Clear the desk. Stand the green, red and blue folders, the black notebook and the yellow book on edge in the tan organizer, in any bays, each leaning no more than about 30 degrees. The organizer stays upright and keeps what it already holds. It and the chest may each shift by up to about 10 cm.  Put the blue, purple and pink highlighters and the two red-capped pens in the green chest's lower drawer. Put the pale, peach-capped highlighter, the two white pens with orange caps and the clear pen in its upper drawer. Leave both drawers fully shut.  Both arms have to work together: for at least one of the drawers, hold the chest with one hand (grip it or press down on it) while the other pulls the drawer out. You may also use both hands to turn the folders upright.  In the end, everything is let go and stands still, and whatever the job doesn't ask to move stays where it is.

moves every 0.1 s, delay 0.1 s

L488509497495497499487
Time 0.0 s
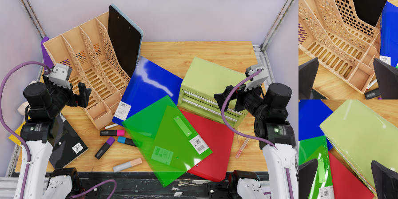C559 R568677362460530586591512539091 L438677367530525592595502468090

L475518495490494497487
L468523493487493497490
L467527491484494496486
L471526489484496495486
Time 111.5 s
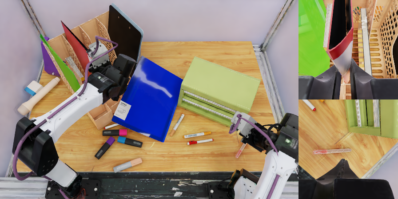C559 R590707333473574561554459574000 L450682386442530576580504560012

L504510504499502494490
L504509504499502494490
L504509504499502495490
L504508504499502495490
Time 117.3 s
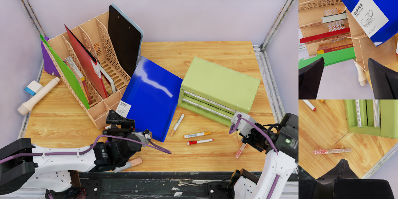C559 R590707333473574561554459574000 L467710350502532595494594468072

L510527498497510504500
L510526499498508501500
L510520500499507498500
L509517500499506496500
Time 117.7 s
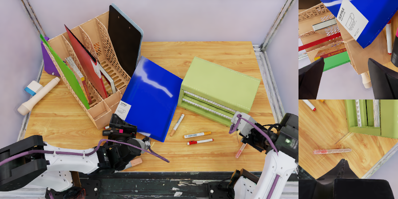C559 R590707333473574561554459574000 L467716349504535594483593466072

L508515500499506495500
L508513500499505495500
L507514500499505495500
L506514500498504496500
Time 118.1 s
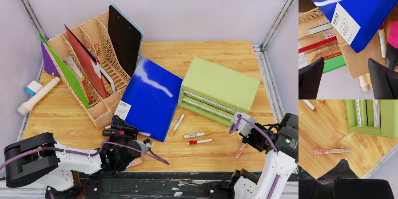C559 R590707333473574561554459574000 L468720350506535594483593467072

L505514500498504496500
L504510500498504496500
L503507500499504497500
L502505499499504497500
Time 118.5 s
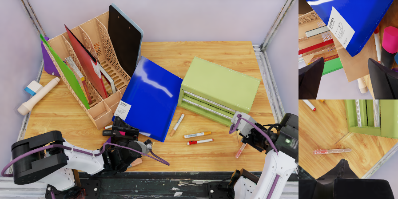C559 R590707333473574561554459574000 L469723350507535594484593467072

L502505499498504498500
L502506499498504498500
L502506499498504498500
L502505499498503498500
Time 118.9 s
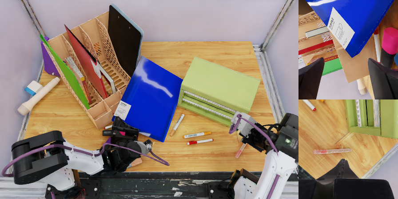C559 R590707333473574561554459574000 L469723350508535593484593467072

L502502499
L502500500
hold
hold
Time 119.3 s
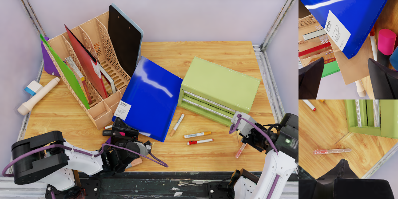C559 R590707333473574561554459574000 L470725350511536593484593466072

hold
hold
hold
hold
hold
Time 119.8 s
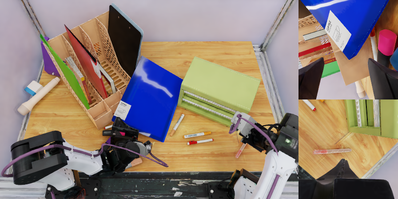C559 R590707333473574561554459574000 L470724350511536593485593466072

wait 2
L501502510
L502503520
L504504527
L509504527
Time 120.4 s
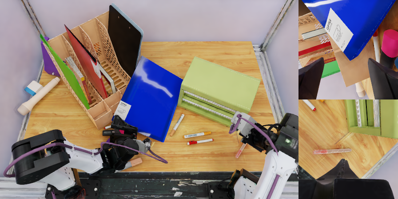C559 R590707333473574561554459574000 L468725353508536593486593465072

L515499523501503499500
L518495517502504497500
L519493516502504496500
L516495514502504497500
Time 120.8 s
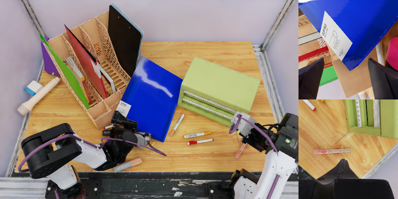C559 R590707333473574561554459574000 L468727358507537593484592464072

L514496515501503498500
L513497515501502498500
L514496514501502498500
L514496514501502497500
